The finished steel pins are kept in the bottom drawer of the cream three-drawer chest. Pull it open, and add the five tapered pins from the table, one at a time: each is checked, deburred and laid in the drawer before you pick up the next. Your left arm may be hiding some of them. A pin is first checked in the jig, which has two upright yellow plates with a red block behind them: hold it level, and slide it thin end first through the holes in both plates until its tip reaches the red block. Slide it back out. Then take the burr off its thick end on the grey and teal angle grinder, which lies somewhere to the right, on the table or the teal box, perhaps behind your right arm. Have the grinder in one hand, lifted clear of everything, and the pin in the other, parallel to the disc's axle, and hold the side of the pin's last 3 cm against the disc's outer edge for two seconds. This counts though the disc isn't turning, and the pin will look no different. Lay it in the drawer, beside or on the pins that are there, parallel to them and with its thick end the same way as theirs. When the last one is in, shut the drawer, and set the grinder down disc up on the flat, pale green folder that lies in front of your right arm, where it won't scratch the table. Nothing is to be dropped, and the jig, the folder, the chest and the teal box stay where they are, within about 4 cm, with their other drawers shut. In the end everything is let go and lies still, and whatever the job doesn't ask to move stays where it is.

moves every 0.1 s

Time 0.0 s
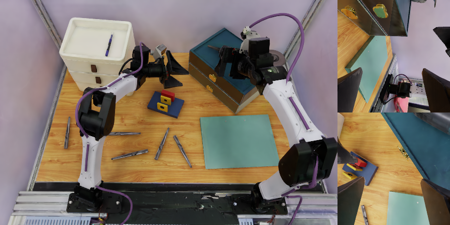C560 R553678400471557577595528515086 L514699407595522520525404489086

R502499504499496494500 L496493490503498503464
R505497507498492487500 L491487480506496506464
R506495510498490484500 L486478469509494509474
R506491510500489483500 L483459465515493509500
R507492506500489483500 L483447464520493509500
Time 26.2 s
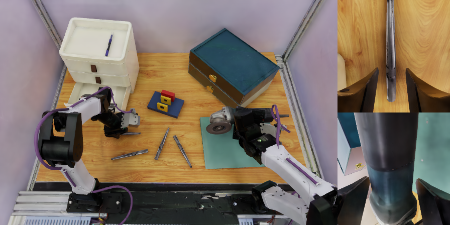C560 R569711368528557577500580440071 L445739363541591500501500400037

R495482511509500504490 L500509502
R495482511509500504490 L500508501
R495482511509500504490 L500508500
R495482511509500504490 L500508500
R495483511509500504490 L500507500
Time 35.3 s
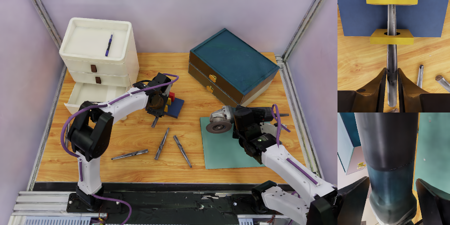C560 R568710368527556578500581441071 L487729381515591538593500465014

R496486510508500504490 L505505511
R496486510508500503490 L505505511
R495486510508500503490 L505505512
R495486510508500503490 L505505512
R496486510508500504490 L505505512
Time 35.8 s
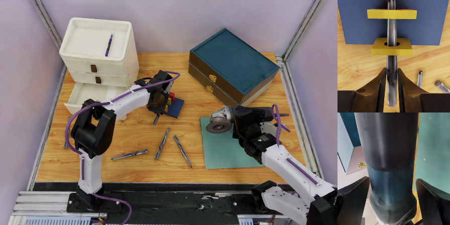C560 R568710368527556578500581441071 L488729384515591538593500464014

R496487510508500504490 L505504512
R496487510508500503490 L505504511
R495486510508500503490 L505504511
R495485511508500504490 L505505511
R496484511508500504490 L505505511
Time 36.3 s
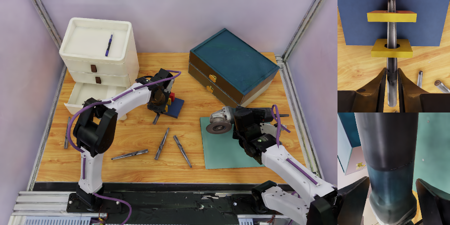C560 R569710368527557578500581441071 L488729384514592536593500464014

R495484511508500504490 L505505511
R495484511508500504490 L505505511
R494484511508499504490 L505505511
R495484511508500504490 L505505511
R495484511508500504490 L500500500500500500490
R494484511508499504490
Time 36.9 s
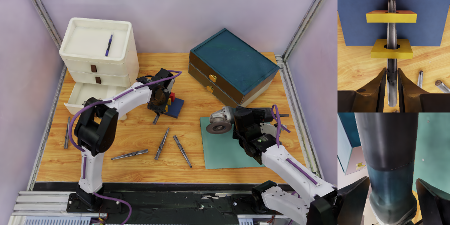C560 R569710368527557578500581441071 L488730384513593535593501464014

R495484511508500504490
R494484511508499504490
R494484511508499504490 L497501494
R494484511508499504490 L494501487502501499490
R494484511508499504490 L488502474
R494484511508499504490 L483503462503502499490
R495484511508500503490 L478501452
R495484511508500503490 L477501449
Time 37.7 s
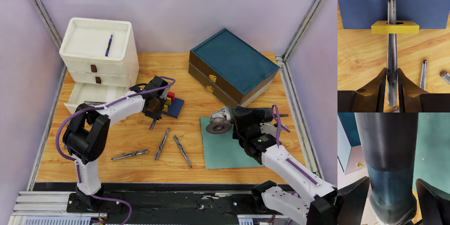C560 R568710368527557578500581441071 L484730377517591539593499463014

R495484511509500503490 L480501451
R495484511509500503490 L482502451498499502490
R495484511509500503490 L500495459497495500490
R496484511509500503490 L516489468496491497490
R496484511508500503490 L526486475495489495490
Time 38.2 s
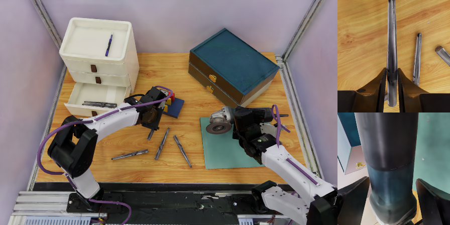C560 R568710368527557578500581441071 L485727365519590540593496464014

R496484511509500503490 L530483479494487494490
R496484511509500503490 L532481483493485494490
R496484511509500503490 L532483484492484495490
R496484511509500503490 L534489485491485497490
R496484511509500504490 L532496486490486499490
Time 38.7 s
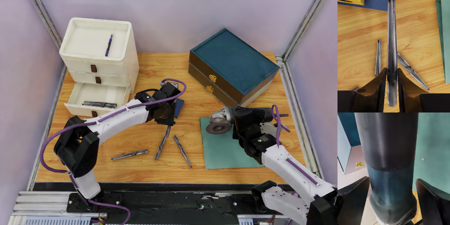C560 R568710368527557578501580441071 L502716365526587543596483477014

R496484511509501504490 L530499488490486500490
R496484511509501504490 L530500493491488501490
R495484511509500504490 L530501497492489501490
R496484512509501504490 L529502499492490502490
R496484511509501504490 L517506496493492503490
